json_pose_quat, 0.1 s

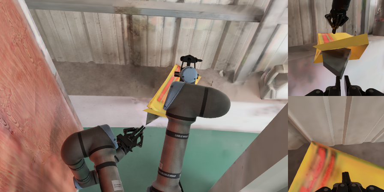R 710 -463 674, 39 -18 -91, -43 -91 0, 1. L 511 -154 624, 48 -86 -14, -87 -49 0, 10. Camera -95 33 2564, 37 -12 -92, -31 -95 0
{"right": {"position": [0.710, -0.463, 0.674], "rotation": [0.046, 0.952, -0.213, 0.213], "gripper": 0.001}, "left": {"position": [0.511, -0.154, 0.624], "rotation": [0.333, 0.651, -0.381, 0.566], "gripper": 0.010}}

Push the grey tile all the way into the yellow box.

{"right": {"position": [0.710, -0.463, 0.675], "rotation": [0.046, 0.953, -0.213, 0.212], "gripper": 0.000}, "left": {"position": [0.513, -0.157, 0.623], "rotation": [0.340, 0.642, -0.378, 0.574]}}
